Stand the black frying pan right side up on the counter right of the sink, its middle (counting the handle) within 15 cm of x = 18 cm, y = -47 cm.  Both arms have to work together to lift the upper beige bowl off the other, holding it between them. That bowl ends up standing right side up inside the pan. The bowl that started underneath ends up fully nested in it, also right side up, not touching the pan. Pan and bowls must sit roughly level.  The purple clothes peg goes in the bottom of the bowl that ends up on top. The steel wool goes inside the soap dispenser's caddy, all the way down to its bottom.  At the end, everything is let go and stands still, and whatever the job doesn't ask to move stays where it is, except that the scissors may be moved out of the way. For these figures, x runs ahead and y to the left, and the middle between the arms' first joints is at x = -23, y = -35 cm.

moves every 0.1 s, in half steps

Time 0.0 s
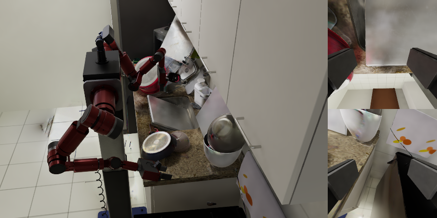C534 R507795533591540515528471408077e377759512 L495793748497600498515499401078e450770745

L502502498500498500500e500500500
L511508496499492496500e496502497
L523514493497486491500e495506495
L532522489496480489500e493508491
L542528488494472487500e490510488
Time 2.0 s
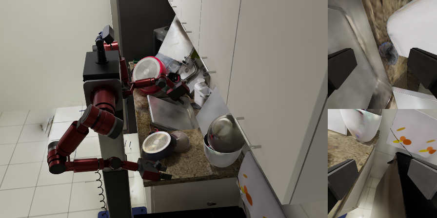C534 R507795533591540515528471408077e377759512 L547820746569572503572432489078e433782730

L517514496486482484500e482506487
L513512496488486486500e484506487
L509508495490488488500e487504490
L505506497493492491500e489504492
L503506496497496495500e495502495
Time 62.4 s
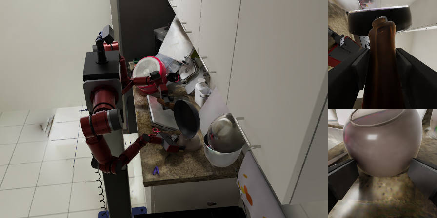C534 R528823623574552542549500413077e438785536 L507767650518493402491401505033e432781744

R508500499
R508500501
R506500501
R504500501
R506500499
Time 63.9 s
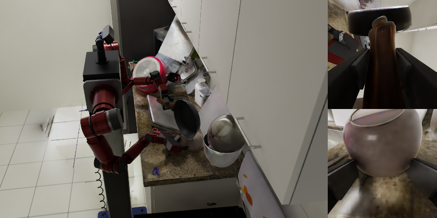C534 R532823623574552542549500413077e441785537 L507767650518493402491401505033e432781744

hold
hold
hold
hold
R493496491500500500472
R487492482500500498472
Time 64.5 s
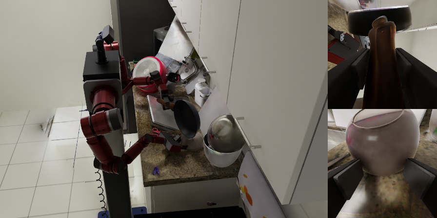C534 R531822622575551543550500413058e440785536 L507767650518493402491401505033e432781744

R483494477500500498487
R481496477
R481494477
R483494477500498500500
R483494477
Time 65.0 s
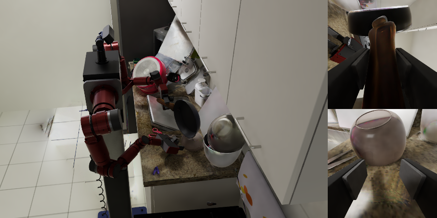C534 R527820616575550543550500414050e435785530 L507767650518493402491401505033e432781744

R490498486
R494496485500498498500
R496492475501496496500
R496494469499496496500
R496494471499498496500
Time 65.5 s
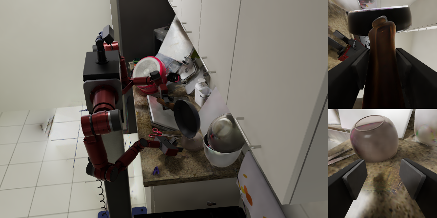C534 R525818611575548545552499415050e433785524 L507767650518493402491401505033e432781744

R496494473501498496500
R496494471501496496500
R496494469
R497496479500498498500
R499494482501496496500
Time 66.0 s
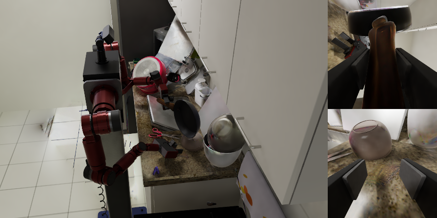C534 R524816605575546548554498416050e431784517 L507767650518493402491401505033e432781744

R498492475
R496492471501498496500
R496492471501496496500
R496494471499496496500
R498492471
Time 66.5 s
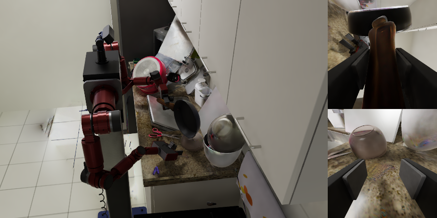C534 R524813598575543550557496418050e429782509 L507767650518493402491401505033e432781744

R498494471500496498500
R499496482
R501492482501498496500
R501482480501496494500
R502482476501494494500
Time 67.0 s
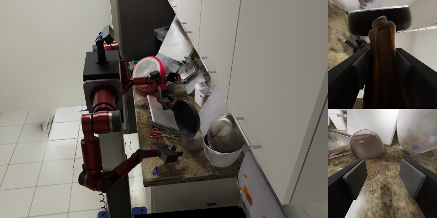C534 R523810593575539554560494421050e428780502 L507767650518493402491401505033e432781744

R503482478501494494500
R504484476499496494500
R502482476501496494500
R501482478501494494500
R502490484
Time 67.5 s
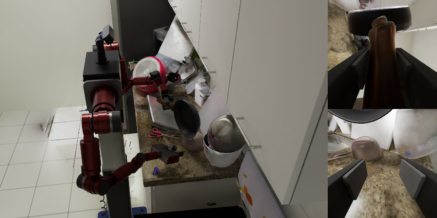C534 R524805588574535558564491424050e427778496 L507767650518493402491401505033e432781744

R506488489501496496500
R507478491501494494500
R510476489501496494500
R510474489501494494500
R508474489501494492500
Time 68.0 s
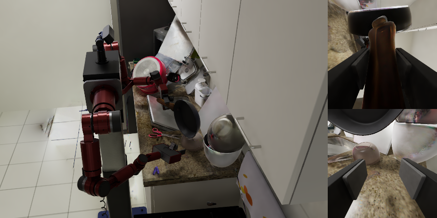C534 R526799585572530562567489427050e429776492 L507767650518493402491401505033e432781744

R510476487499494492500
R510478489501494494500
R507482493501496496500
R507482493501496496500
R507476493501494494500
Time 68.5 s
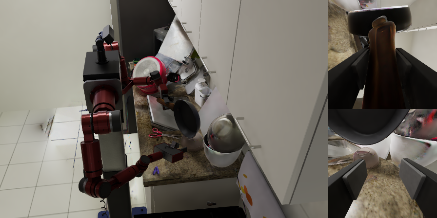C534 R528794583570526566570486431050e430774488 L507767650518493402491401505033e432781744

R509476491501494492500
R509474491501494492500
R511474492501496494500
R511474492501494494500
R509474491501494492500
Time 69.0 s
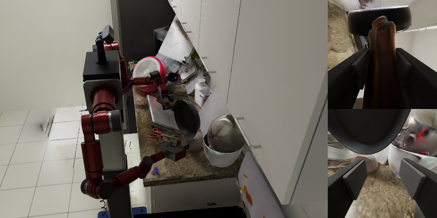C534 R530787582568520571573482434050e432772486 L507767650518493402491401505033e432781744

R507484493499496494500
R507484495501496496500
R509476495501494494500
R511474496501494494500
R511474496501494494500
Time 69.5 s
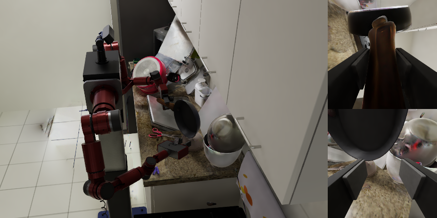C534 R532781581565516574576479438050e435771484 L507767650518493402491401505033e432781744

R511474494501494492500
R509474493501494492500
R509474495501496494500
R509482495
R506480499501496496500
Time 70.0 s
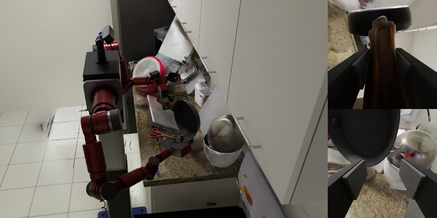C534 R534775580563512577577475441050e438769482 L507767650518493402491401505033e432781744

R508474503501494494500
R510474501501494494500
R510474501501494494500
R510472501501496494500
R510472501501496494500
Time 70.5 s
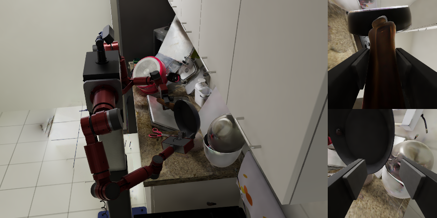C534 R537768580559508580579471445050e442768481 L507767650518493402491401505033e432781744

R508472501501494494500
R506482501
R508482503499498496500
R507476507501496494500
R507472507501496494500
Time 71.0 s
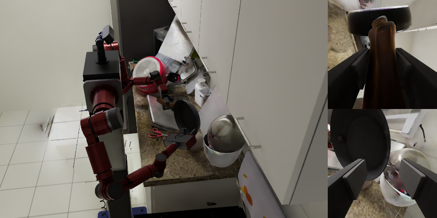C534 R538762581556505583579468448050e446766480 L507767650518493402491401505033e432781744

R509474507501496496500
R507474507501494494500
R507474505501496494500
R509472505501496496500
R505480505
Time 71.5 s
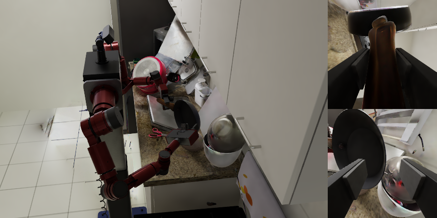C534 R540755583553502585580465451050e451765480 L507767650518493402491401505033e432781744

R504492501
hold
hold
hold
R507502509
R513502518
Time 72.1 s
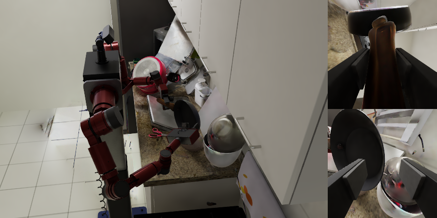C534 R541755585553502585580465451050e453764480 L507767650518493402491401505033e432781744

R515500522
R513500520
R512500516
R510500514
R510500514
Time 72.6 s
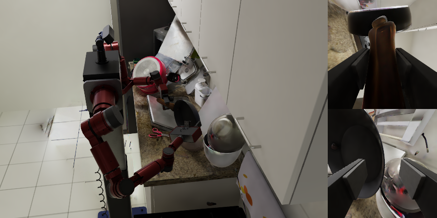C534 R545755589553502585580465451050e458765484 L507767650518493402491401505033e432781744

R508500513
R506500511
R505500509
R505500509
R505500509
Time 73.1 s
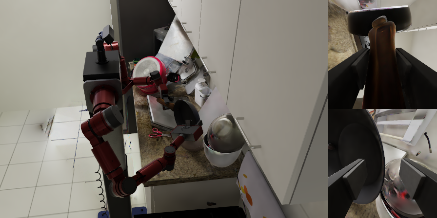C534 R546755591553502585580465451050e460766485 L507767650518493402491401505033e432781744

R505500509
R505500507
R505500507
R503500507
R503498507
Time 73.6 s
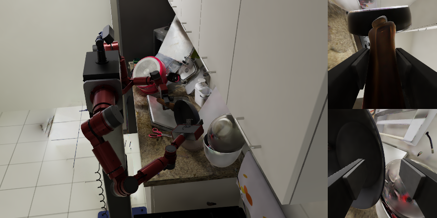C534 R547755593553502585580465451050e462766487 L507767650518493402491401505033e432781744

R503500505
R501500504
R501500504
R501500504
R503500505
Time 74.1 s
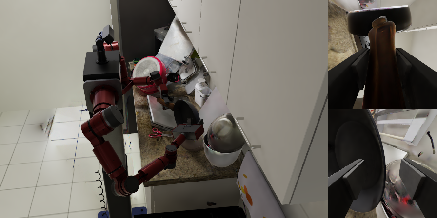C534 R548755594553502585580465451050e463766487 L507767650518493402491401505033e432781744

R503500505
R501500504
R501500504
R503500505
R503498507
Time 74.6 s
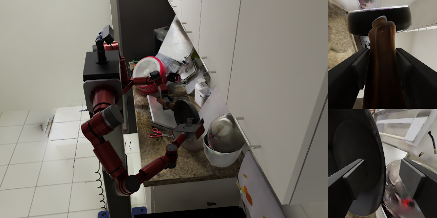C534 R549755595553502585580465451050e464766488 L507767650518493402491401505033e432781744

R501498504
R500500502500498500460
R500500500500498500460
R502500500500500500466
R500500500500500500485
